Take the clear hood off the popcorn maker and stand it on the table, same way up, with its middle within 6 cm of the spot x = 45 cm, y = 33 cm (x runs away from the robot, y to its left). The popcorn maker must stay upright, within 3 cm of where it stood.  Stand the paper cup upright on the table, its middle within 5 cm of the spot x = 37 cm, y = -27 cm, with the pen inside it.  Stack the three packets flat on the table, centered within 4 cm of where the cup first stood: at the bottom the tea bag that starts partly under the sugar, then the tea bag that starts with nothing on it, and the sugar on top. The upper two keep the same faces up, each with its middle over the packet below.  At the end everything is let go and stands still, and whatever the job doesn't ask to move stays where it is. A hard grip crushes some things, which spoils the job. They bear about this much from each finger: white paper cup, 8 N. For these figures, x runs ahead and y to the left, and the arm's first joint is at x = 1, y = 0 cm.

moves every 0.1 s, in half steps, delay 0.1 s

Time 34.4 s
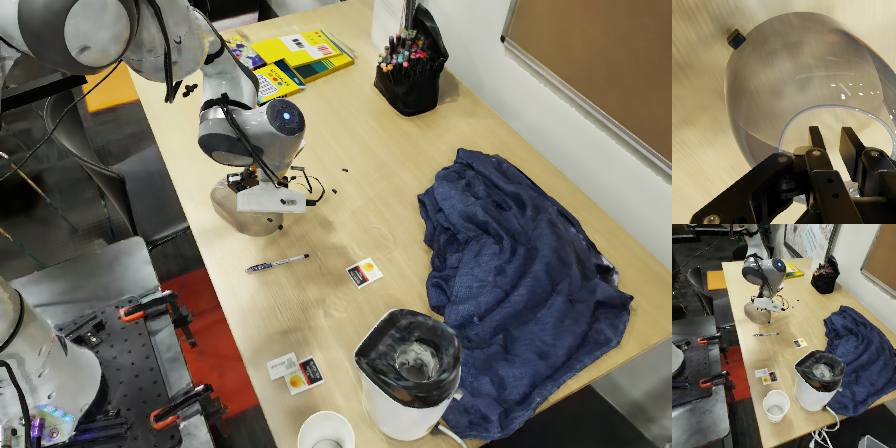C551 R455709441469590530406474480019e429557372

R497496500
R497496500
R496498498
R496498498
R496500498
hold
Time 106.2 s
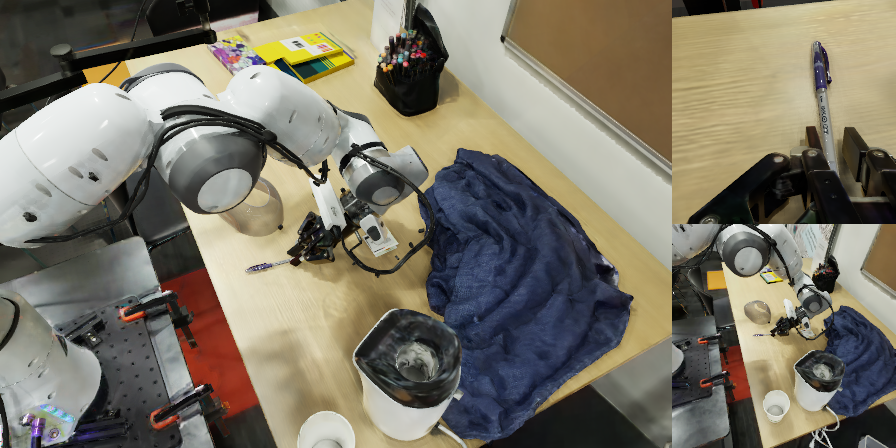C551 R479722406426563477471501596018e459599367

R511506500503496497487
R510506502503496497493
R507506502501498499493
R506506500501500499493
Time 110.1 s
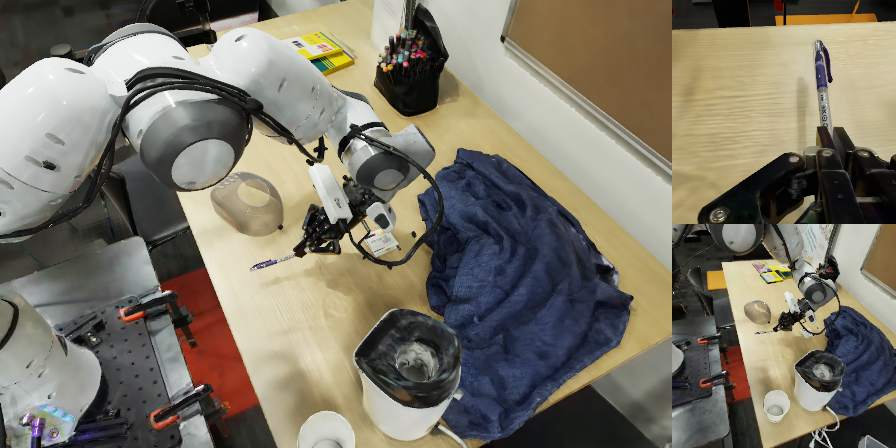C551 R484708399432570477464496593007e457581362

R491424406529480478493
R488426406530480477493
R488430406530480477493
R488432406530478477493
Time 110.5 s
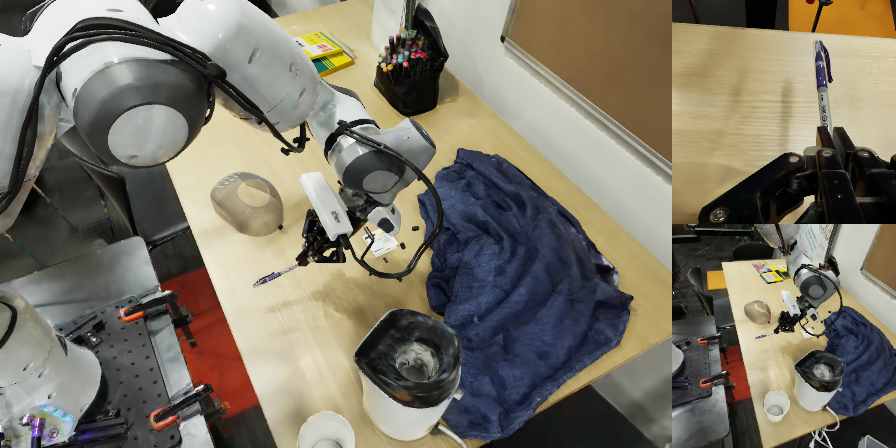C551 R487698386442579482455487588007e450563352

R490432408530478477493
R491432409530478477493
R492432411530480477493
R494432412529480475493
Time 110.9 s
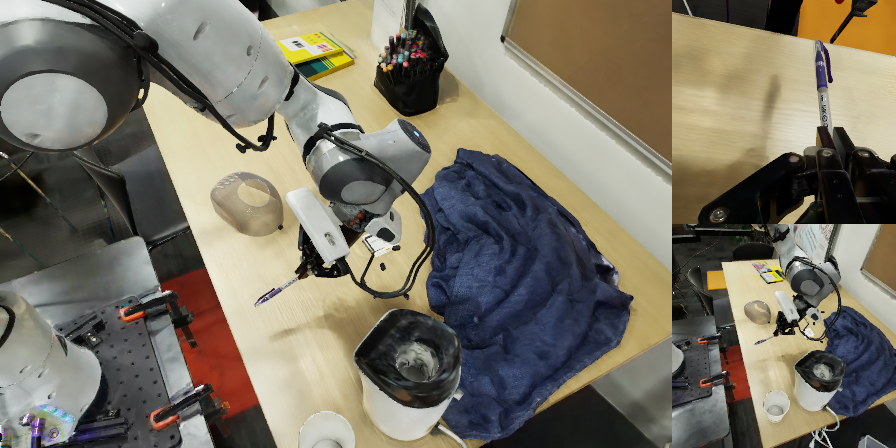C551 R488691375450586488447481583007e442551344

R494434412529480475493
R494434415530480474493
R495434416530480474493
R498434419530482474493
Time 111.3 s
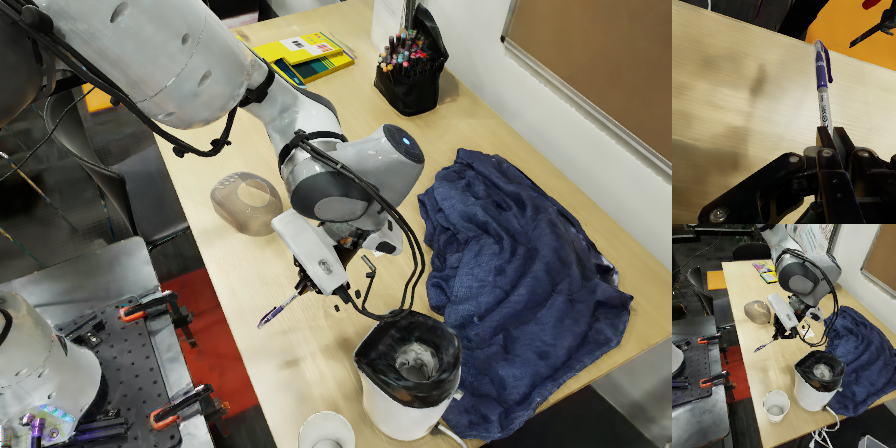C551 R489682360460592495436476573007e431541335

R499434421530482477493
R502436421530482477493
R508442421530482474493
R511446421532484473493
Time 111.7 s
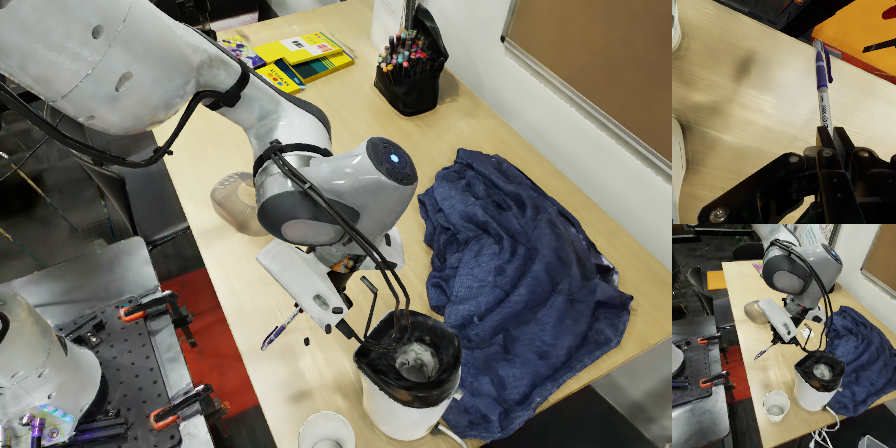C551 R490675349467594502429474565007e421536330

R515452420532482473493
R521456420532482473493
R526462420533480471493
R532468420535480470493
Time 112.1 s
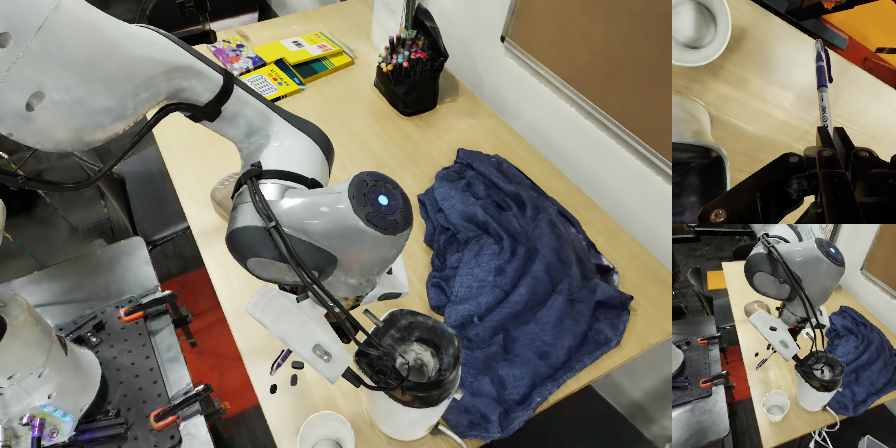C551 R493668336476596513421473555007e414533326

R539478422535480470493
R545484422532480470493
R550490422530480471493
R560492421528482471493
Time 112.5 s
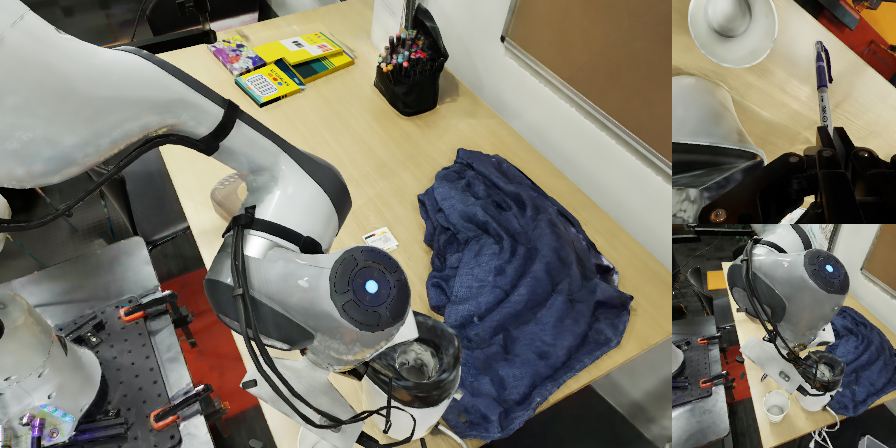C551 R497666323485595526414474544007e412532322

R561510425528482474493
R558526431525484477493
R542554452519488485493
R530576471513492490493
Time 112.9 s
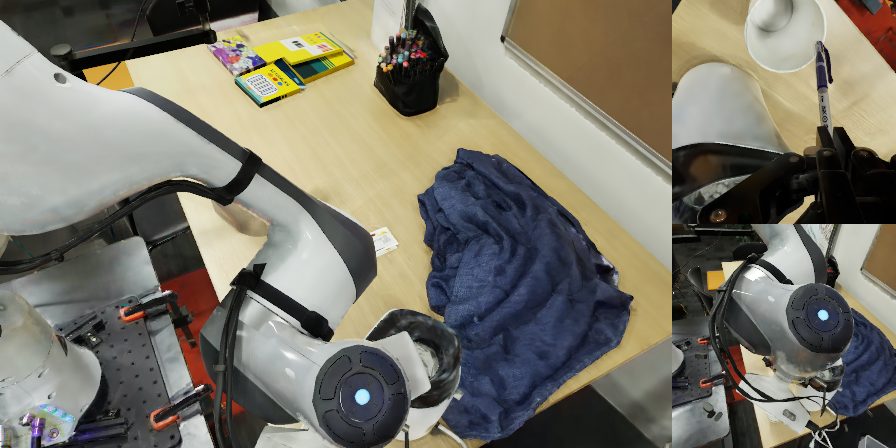C551 R503667312493593536408480535007e417534319

R523590486507494493493
R523594489504496493493
R523570489503498492493
R523560489500498492493
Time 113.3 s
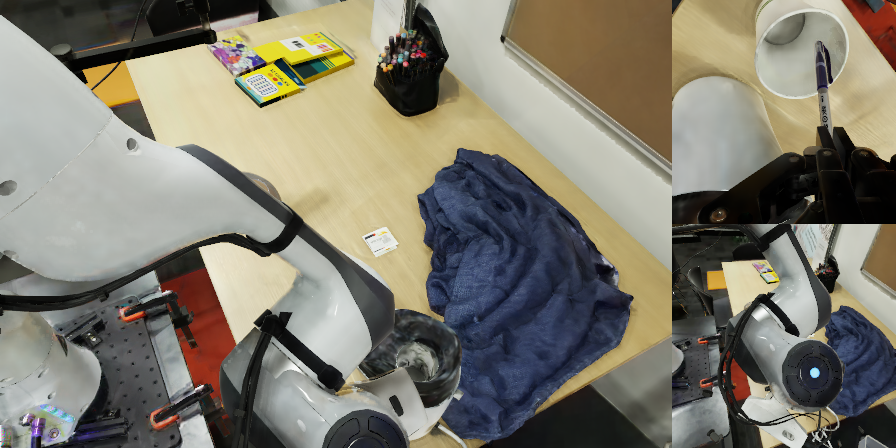C551 R502680310492591540408478531007e426538317

R524550488500498492493
R523542489502500490493
R523534489502500490493
R523532489502500490493
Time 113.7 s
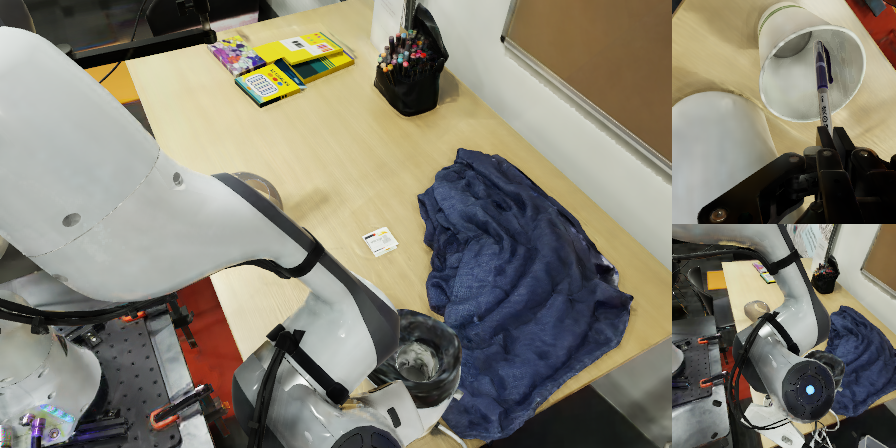C551 R502688310491591540407478531007e433542316

R523526489499500490493
R523524489499500490493
R523522489499500490493
R523516489502500490493
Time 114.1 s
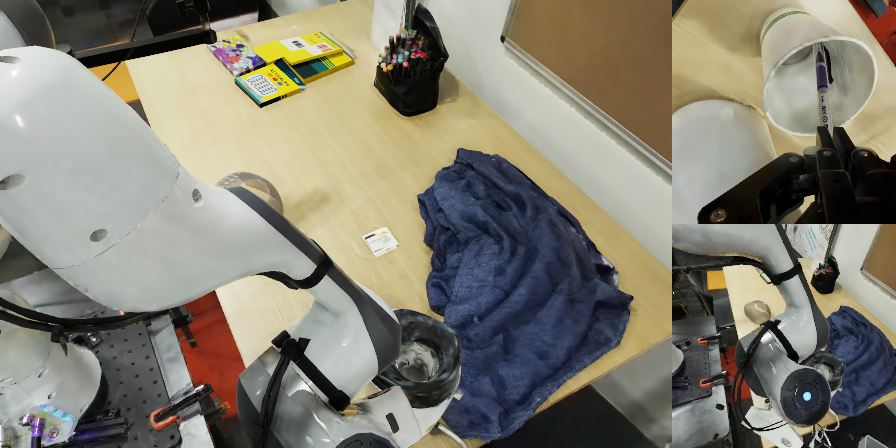C551 R502691310491591540407478531007e435543316

R523516489502500490493
R522518488502500490493
R522516488500500492493
R520512489499500490493
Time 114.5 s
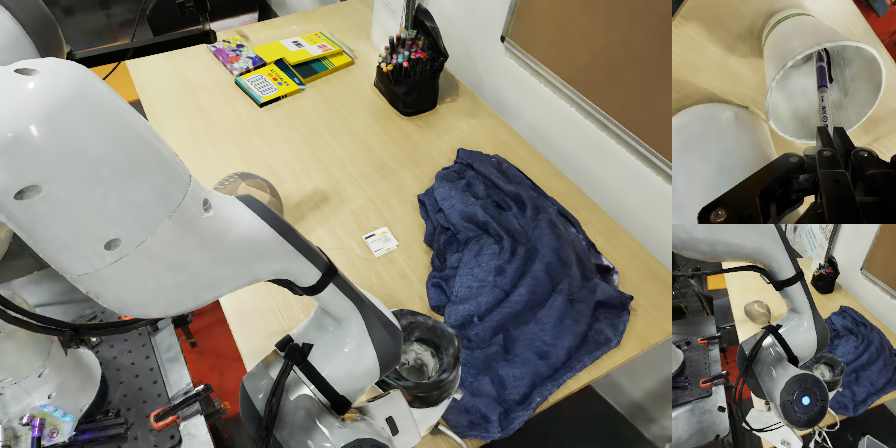C551 R502694310491591541407478530007e437544315

R521508491499500490493
R521504491499500490521
R520502489500502492521
R520500489500502492520
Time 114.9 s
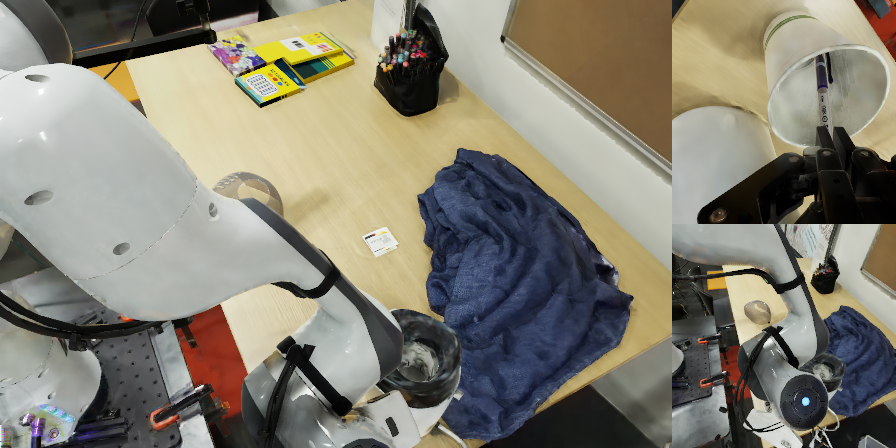C551 R503695310492591540407478530012e437545315

R516502491500500492512
R510502493
R504502496
hold
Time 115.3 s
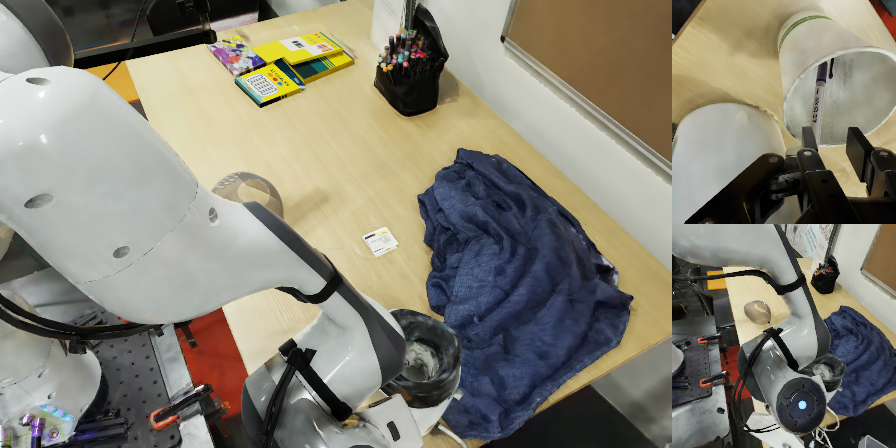C551 R505695309495591540406482530028e438545315

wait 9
R502482493
R500466486
R501446480
R495430477
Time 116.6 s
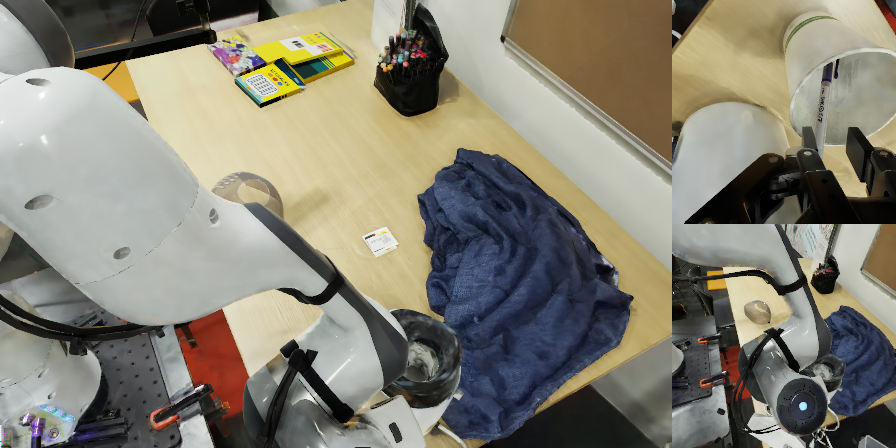C551 R506694308497592540406483531028e437545315

R488414484501500504540
R479402492501500507540
R474400505501502507540
R471404513501502507540
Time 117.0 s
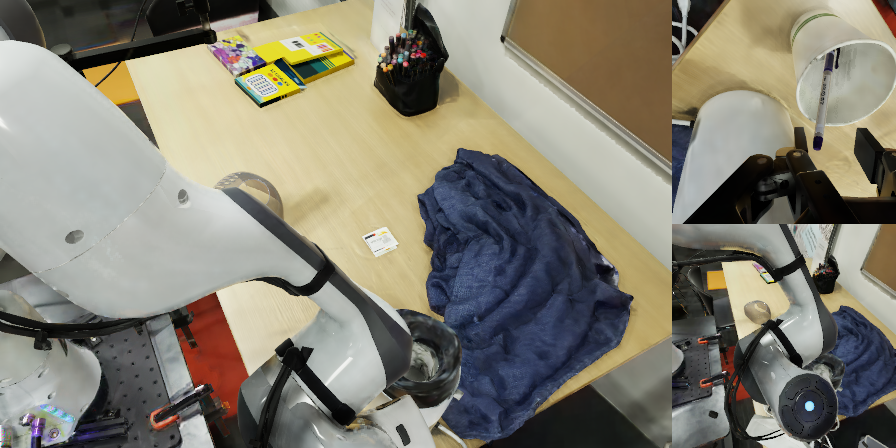C551 R508685305498592540406484530045e433542315

R469430513501502507539
R464456509500500508530
R462476506500500508521
R463488505498500510511
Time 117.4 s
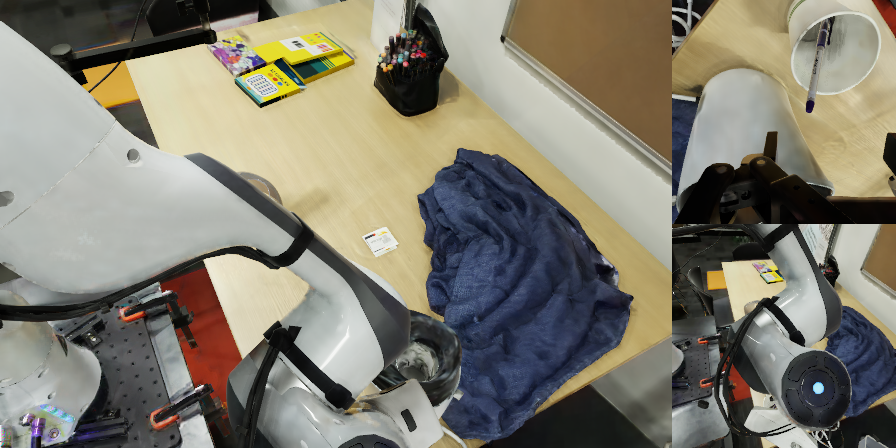C551 R508676306499591541406485530081e427538316

R466490505498500510500
R469488502498502507500
R476486504
R484486504
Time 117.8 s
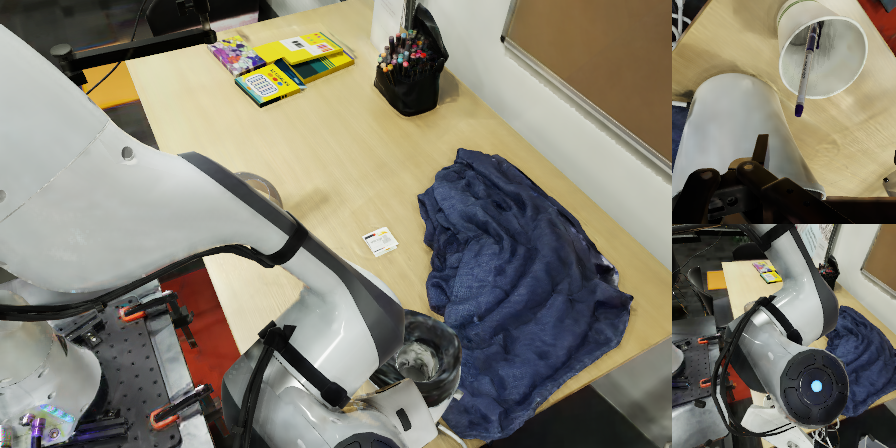C551 R506676306496591541406483530088e425538316

R490490504
R497496503
hold
R503504500
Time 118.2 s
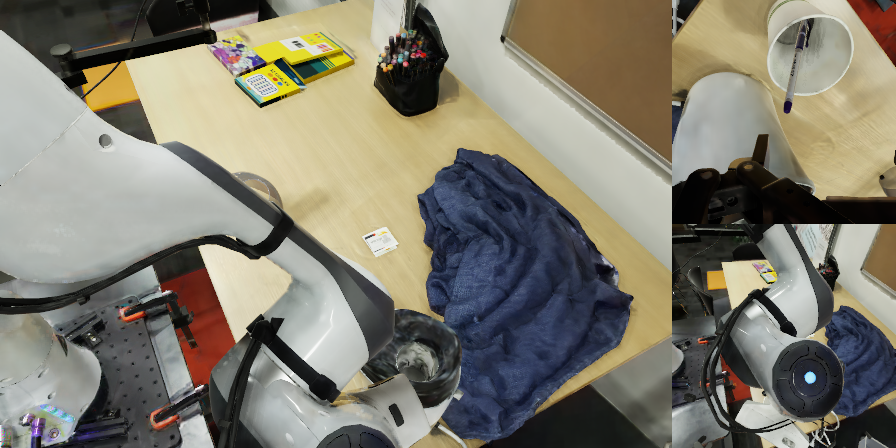C551 R504674307496591540407482531088e423536316

R504504499
R504504499
R503504497
R503504497
R504504499
R504504499
R504504499
R504504499
R504504499
R504504499
R504504499
R506502497
R506502497
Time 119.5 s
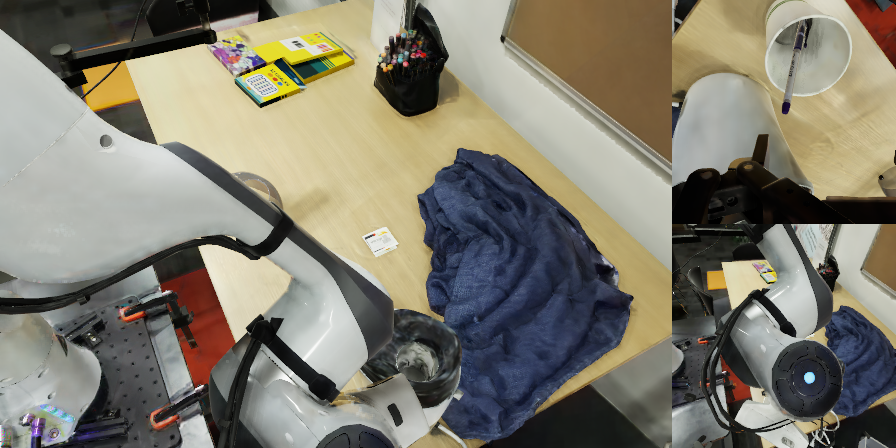C551 R503674307496591541407482531088e423537316

R506500497
R506500497
R504500499
hold
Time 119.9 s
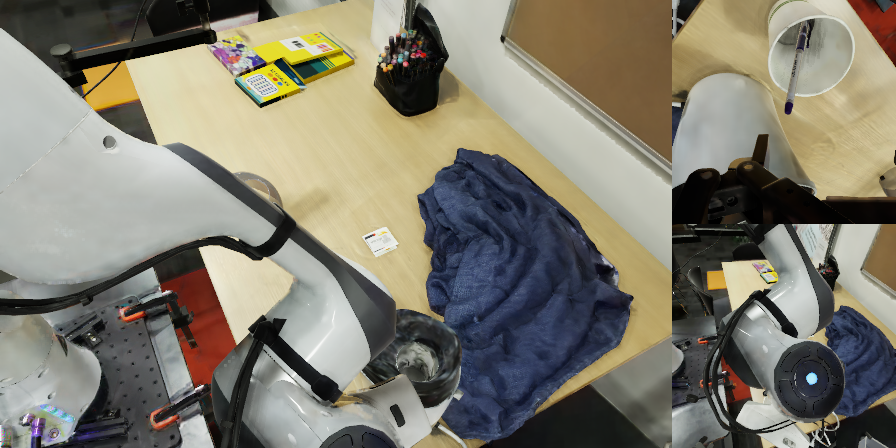C551 R504674307496591540407482531088e423537316

done
